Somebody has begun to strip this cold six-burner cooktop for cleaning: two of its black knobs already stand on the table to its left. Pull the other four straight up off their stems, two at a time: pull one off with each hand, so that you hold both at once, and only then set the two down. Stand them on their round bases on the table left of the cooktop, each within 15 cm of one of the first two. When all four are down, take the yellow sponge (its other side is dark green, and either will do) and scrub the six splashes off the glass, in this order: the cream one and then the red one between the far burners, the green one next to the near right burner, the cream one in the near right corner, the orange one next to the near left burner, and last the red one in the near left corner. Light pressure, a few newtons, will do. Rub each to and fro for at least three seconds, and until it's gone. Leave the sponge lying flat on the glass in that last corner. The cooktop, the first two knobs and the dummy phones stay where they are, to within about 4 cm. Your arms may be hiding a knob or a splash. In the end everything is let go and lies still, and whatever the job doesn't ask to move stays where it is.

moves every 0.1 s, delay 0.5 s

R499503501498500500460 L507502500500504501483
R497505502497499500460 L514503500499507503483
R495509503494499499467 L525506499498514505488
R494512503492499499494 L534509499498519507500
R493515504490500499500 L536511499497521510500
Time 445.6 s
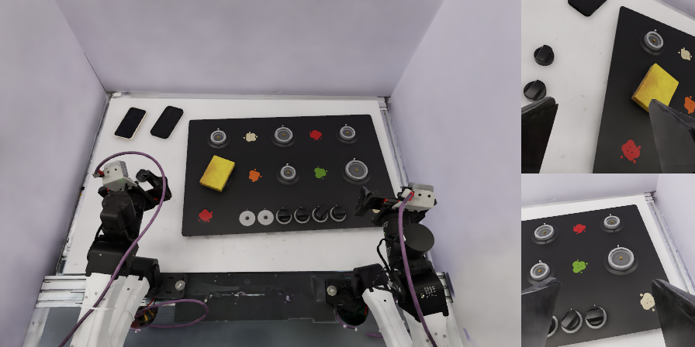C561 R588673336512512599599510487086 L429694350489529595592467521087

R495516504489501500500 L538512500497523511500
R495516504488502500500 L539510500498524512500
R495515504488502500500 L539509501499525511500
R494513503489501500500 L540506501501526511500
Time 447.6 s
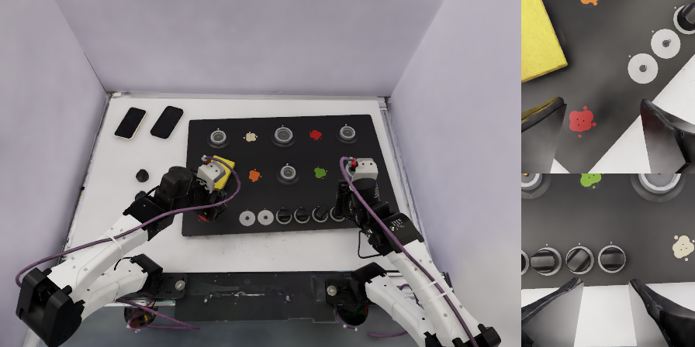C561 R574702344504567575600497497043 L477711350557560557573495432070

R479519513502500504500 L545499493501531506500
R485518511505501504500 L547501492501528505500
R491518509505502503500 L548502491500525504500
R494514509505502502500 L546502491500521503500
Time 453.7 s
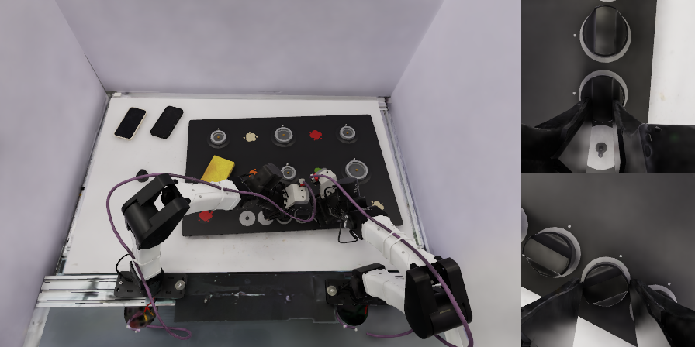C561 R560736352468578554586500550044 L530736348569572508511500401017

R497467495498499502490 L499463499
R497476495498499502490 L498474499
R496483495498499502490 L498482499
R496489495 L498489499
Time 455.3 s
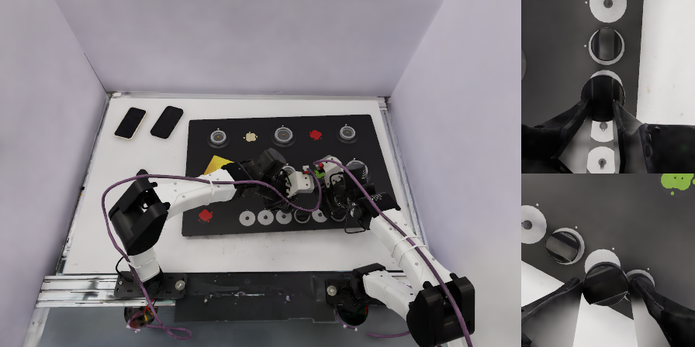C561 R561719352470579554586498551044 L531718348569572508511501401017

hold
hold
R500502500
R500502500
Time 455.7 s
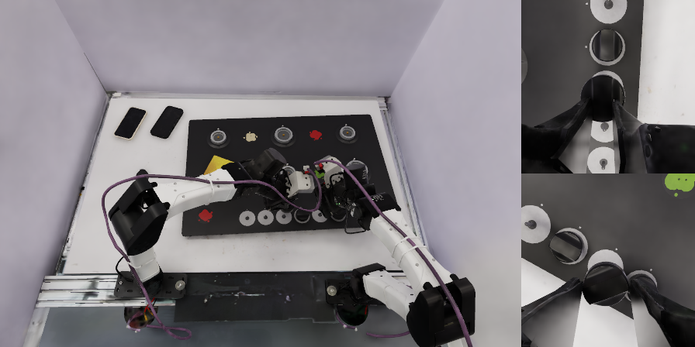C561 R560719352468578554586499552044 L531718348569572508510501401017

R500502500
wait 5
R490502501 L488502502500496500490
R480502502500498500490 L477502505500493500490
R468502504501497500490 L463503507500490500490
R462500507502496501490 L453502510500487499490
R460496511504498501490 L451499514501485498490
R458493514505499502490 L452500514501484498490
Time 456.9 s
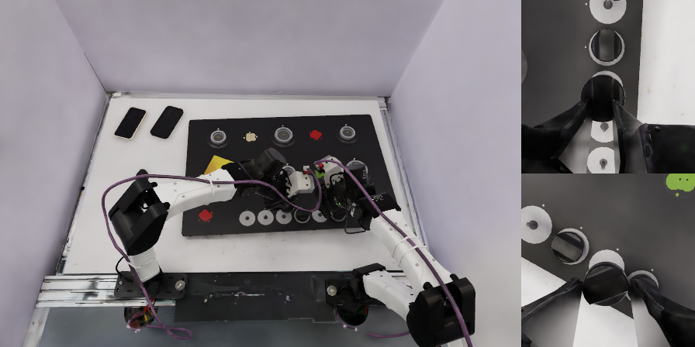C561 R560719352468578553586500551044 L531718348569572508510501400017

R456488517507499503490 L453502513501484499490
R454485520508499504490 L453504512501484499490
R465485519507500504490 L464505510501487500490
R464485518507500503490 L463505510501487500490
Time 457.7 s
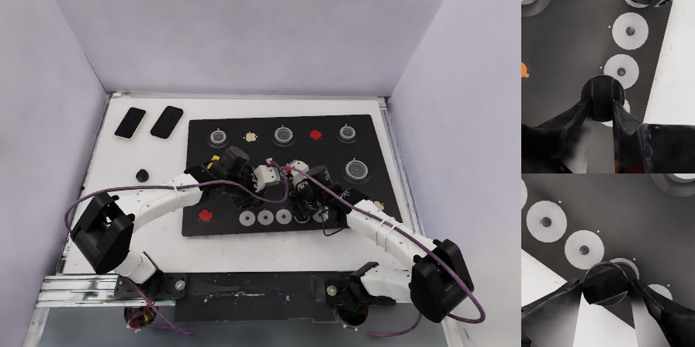C561 R538724350462580546579502561044 L506718352566572520529500404017

R462486516506499504490 L460509506499487501490
R454487515506498504490 L451512507498485502490
R461488513506498504490 L460510505498487502490
R461488514506498504490 L461510502498489501490
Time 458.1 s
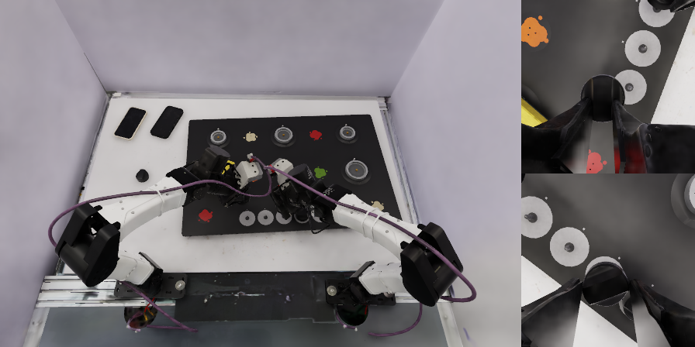C561 R527724352460579545576502564044 L495718356564571529540501408017

R461487514506498504490 L460513500498489502490
R453487515506497504490 L452515501497487502490
R460487513506498504490 L461513500497490502490
R461488512506498503490 L463512499497491501490
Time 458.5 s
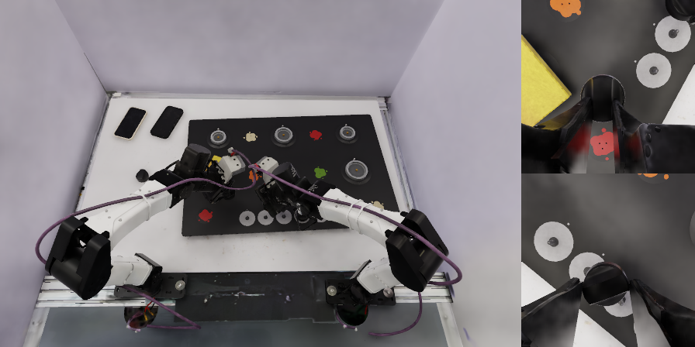C561 R519724354457579545574502567044 L484717359561570537550502414017

R460488513506498503490 L462514498497491501490
R453488514506497503490 L455515499496489501490
R461489511505498503490 L463514498497491501490
R462490510505498503490 L466513498497492501490
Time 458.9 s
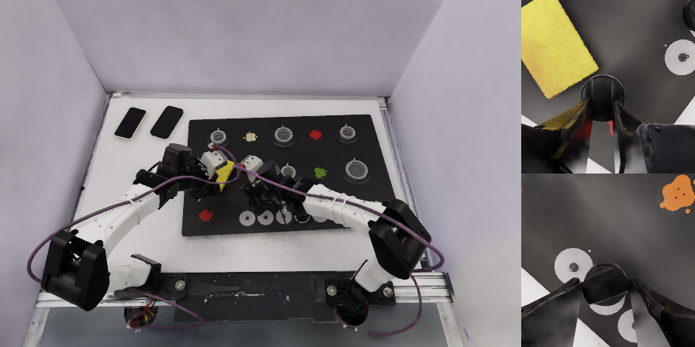C561 R506724356454577543571503571044 L470717362554570546563502423017

R461489510505498504490 L465514497497492501490
R453489512505497504490 L457514499497490500490
R461491510504498503490 L464513497497492500490
R461491509504498503490 L467513497496492500490
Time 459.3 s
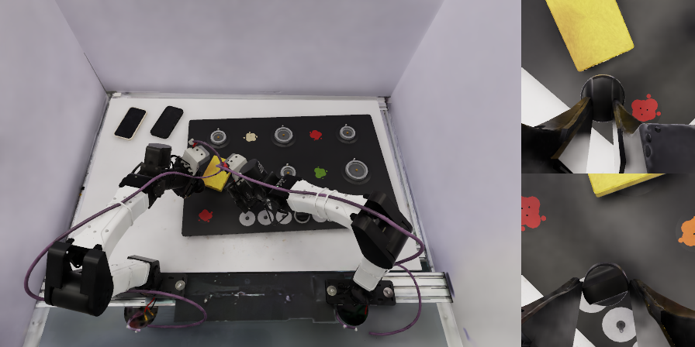C561 R495724357451576543568502574044 L458718365548570553572502431017

R461491508504497503490 L467514497496493500490
R455490509504497503490 L460514499496490499490
R465493506504497502490 L466514500496492499490
R466495504503497501490 L468512501497492499490
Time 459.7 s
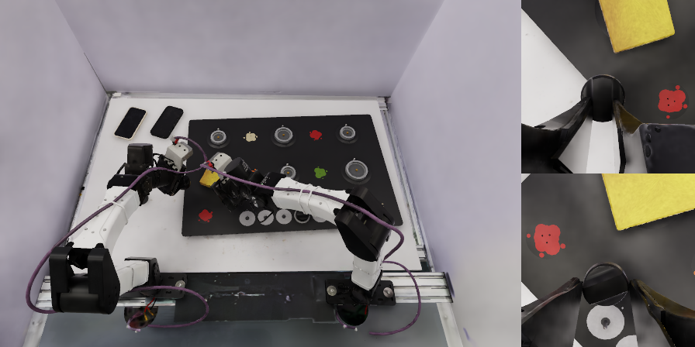C561 R484724359448575542565502576044 L445718367541570558580503440017

R466496504503496500490 L468509503498492499490
R457494507503496501490 L460507506498490499490
R465494505503496500490 L466505506499492500490
R467496502503496499490 L466505508499492500490
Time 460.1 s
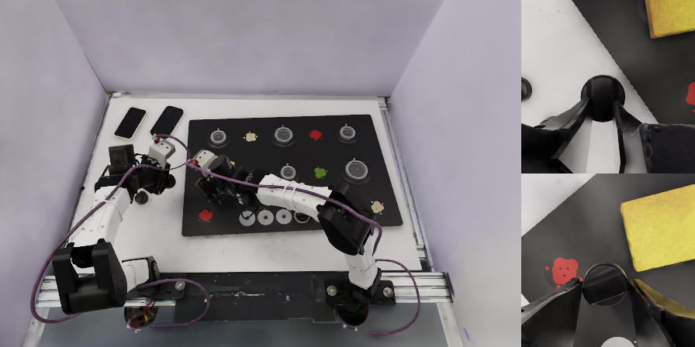C561 R472724361444572541562503579044 L433719368535570562586502449017

R466497501502495499490 L466505507499492500490
R459496503503494500490 L458505509500490499490
R468498502503495499490 L465505507500491500490
R470502500503494498490 L466506508501492500490
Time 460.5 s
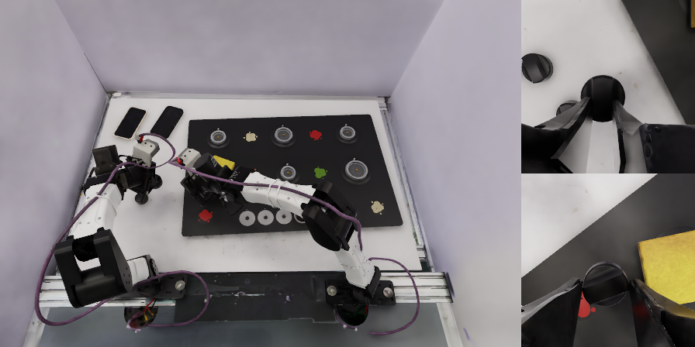C561 R461724363442570540559503581044 L422721369528571564591501459017

R470503500502494498490 L465505510501492500490
R462502502503493499490 L455504513501490500490
R472502500503494499490 L462504511501492501490
R481515496502494497490 L469515509502493501490
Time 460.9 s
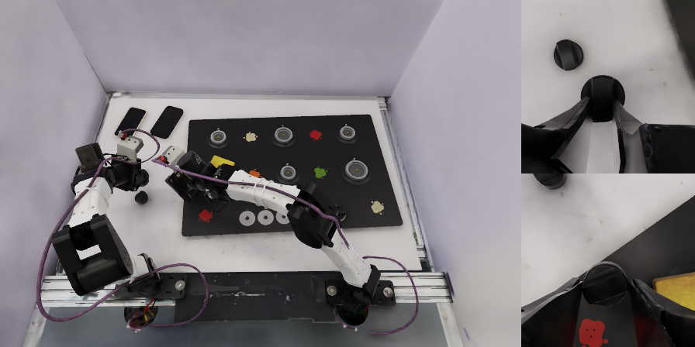C561 R451723365440569540557503582044 L412722371522572566595500468017

R489525494501495496490 L476525507502495501490
R489522497502496498490 L478528506501495501490
R491523498502496499490 L485534502500496500490
R493519498503497500490 L493534500
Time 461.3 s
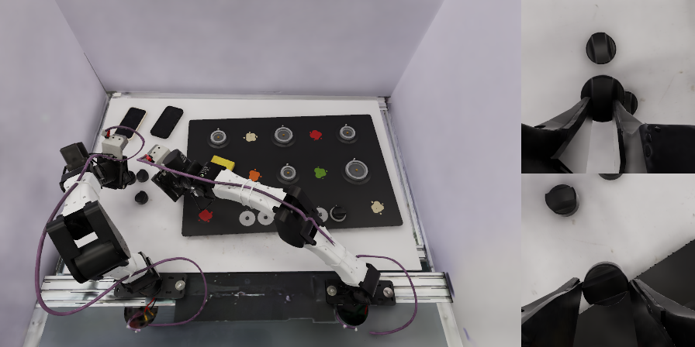C561 R440724367437568539555503584044 L401723372516572567597499477017

R493513499504497502490 L497533499
R493514499504497502490 L498530498
R494511499504497501490 L498527498
R492503500504497503490 L498523497
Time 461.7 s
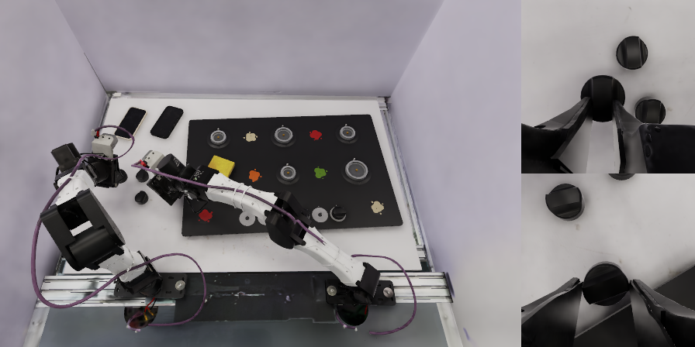C561 R435732366438570536552502585044 L391727375511572569599501484017

R492502501504497503490 L499521497
R494507500503497502490 L500521496
R495507499503497501490 L500521495
R495508499503497501490 L500522495
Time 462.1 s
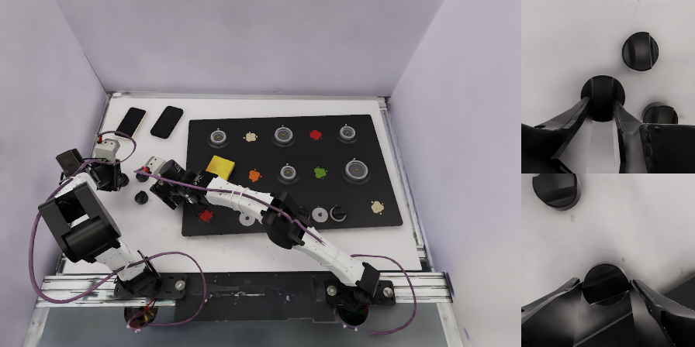C561 R435739366439571535552502586044 L391734376510572569599501485017

R495508499503498500490 L501520494
R496507499503498500490 L501517494
R496506499503498500490 L501514494
R496506499503498500490 L501513494
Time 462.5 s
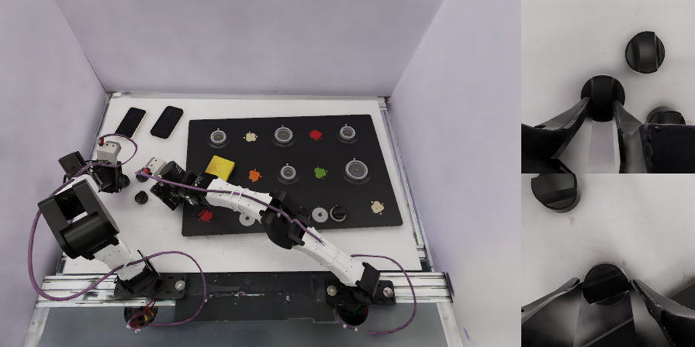C561 R435740366438570536551502586044 L390737376510571570599502485017

R497506499503498500490 L502513493
R497506498503498499490 L502513493498499498490
R498506498502498499490 L502512493498499498490
R499506498 L501507496
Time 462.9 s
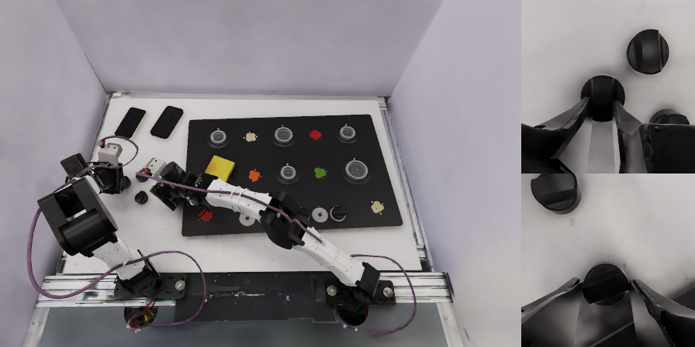C561 R434741366437569536551502586044 L390739377510571570599502485017

R500506498 L500502499
R501506499
R502506499
R502506499
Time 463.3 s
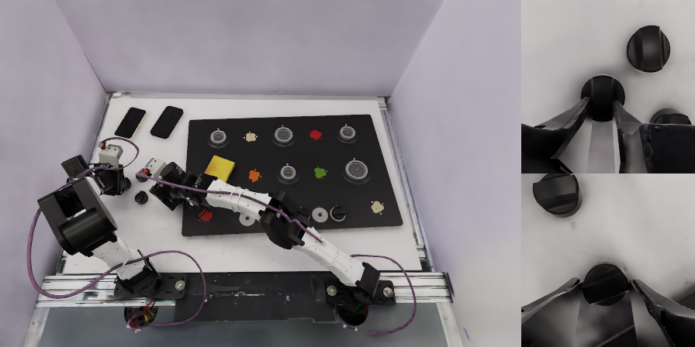C561 R433741366436568536550502586044 L390741376510571570599501485017

R502506499
R502506499
R502506499
R502506499
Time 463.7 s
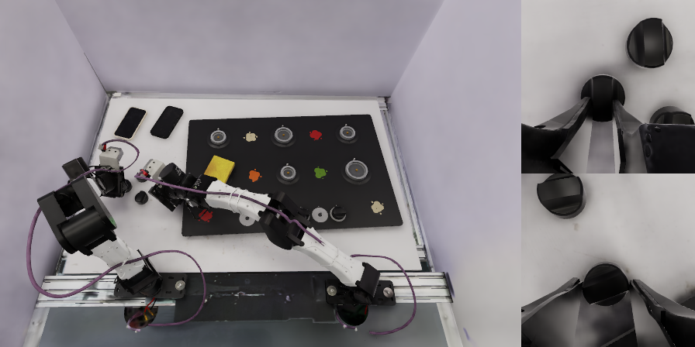C561 R433741366435567536549500587044 L390742375510571569599501485017

R502501499
R502497499
R502497499499500499520 L500499500500500500530
R502497499499500499520 L500499500500500500530
R502497499499500499520 L500499500500500500528
R501492500
R499483501
R500483503
R500483503
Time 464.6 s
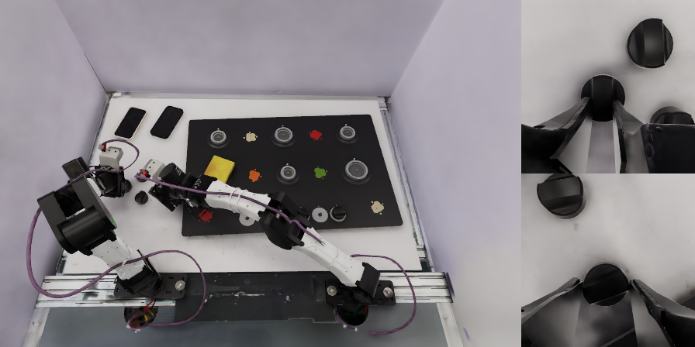C561 R433742366436568536549500587052 L390742375510571569599501485030

R499473503 L500488500
R499464503 L500477500
R500445503 L505457499500501500500
R501432503502502503500 L507437501501502501500
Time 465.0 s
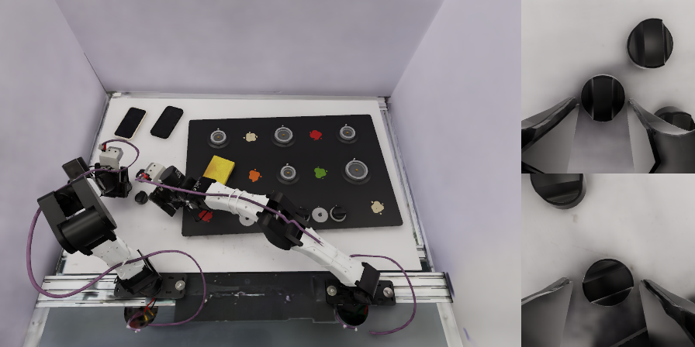C561 R433745365437569535549500587063 L390742375510571569599501485045

R515439502501505503500 L522445498501506501506
R528451500500508502500 L537463493499510499506
R542470499499511500500 L552487486496514497505
R541473502501513503500 L558499485494516496500
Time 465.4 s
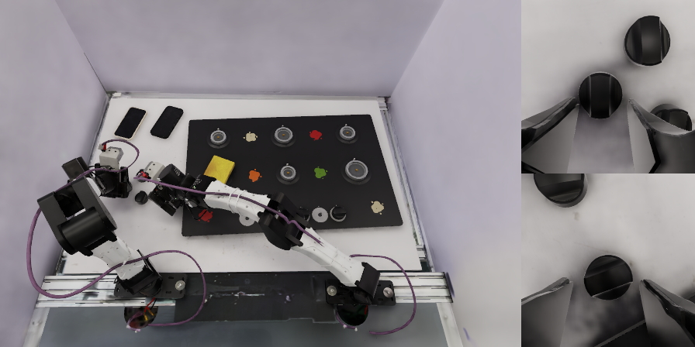C561 R434743365438571534549500587063 L391742374510572568599500485045

R538472508503515506500 L557502484495517498500
R537472512504517508500 L556502484496517499500
R523473515504514509500 L540502487497513500500
R523475514504514509500 L539502487498513500500
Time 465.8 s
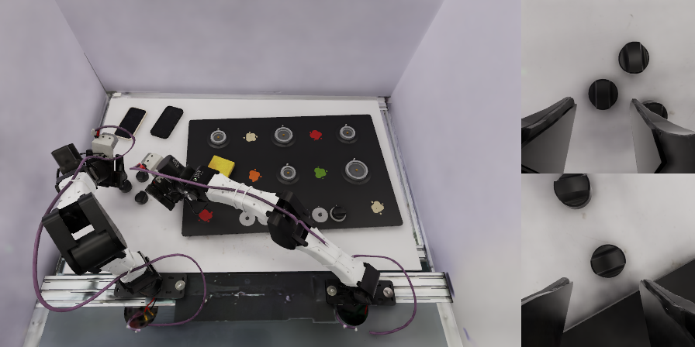C561 R439730363441573534550500587063 L394723376511569572598504482051

R526476513504514508500 L540503487498513500500
R537482509503516506500 L549503486498516500500
R528480511504513506500 L539502488499513501500
R527477512504514507500 L538501489499513501500
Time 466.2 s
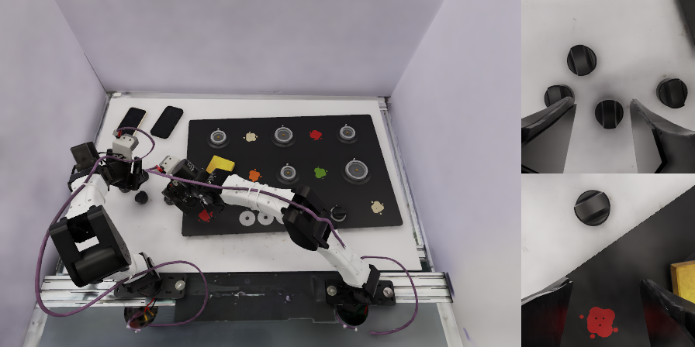C561 R454728359448577538558500581063 L410722373523570567594501467051

R528478512504515507500 L539502488498513501500
R539484509503516506500 L547502487498515500500
R530484509504514506500 L536503487498511500500
R530483510504514506500 L534503487498510501500
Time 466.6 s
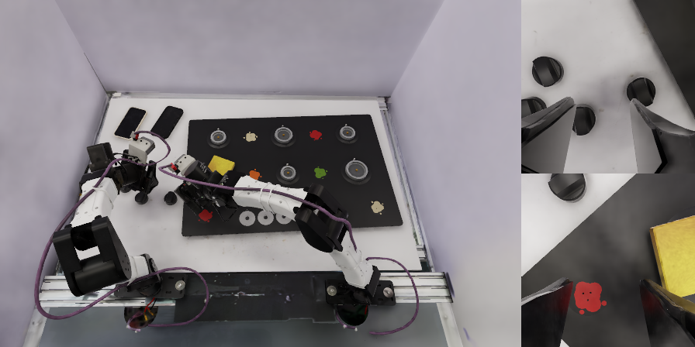C561 R464728359453577542566500575063 L422722371531571563589500455051

R531483510504515506500 L536503487497510501500
R540487508503516505500 L545503486497513501500
R532487509503514504500 L532504488497509501500
R532486510504514505500 L530504489497508502500
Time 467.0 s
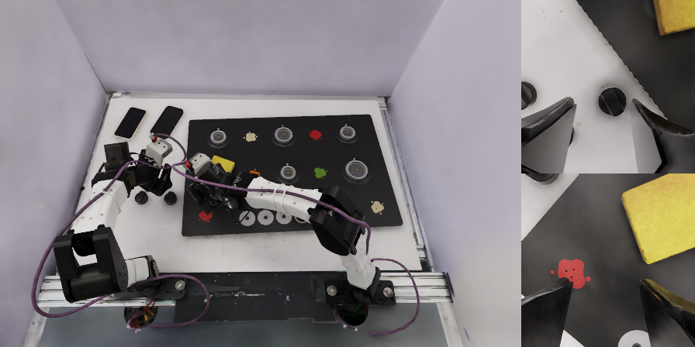C561 R474726358457578546573500568063 L434721370540570559582501442051

R534488509503515504500 L531503489498509502500
R544494505502516502500 L541502488498512503500
R535492507503514503500 L531502491499509502500
R536492506503514502500 L529501494499508502500
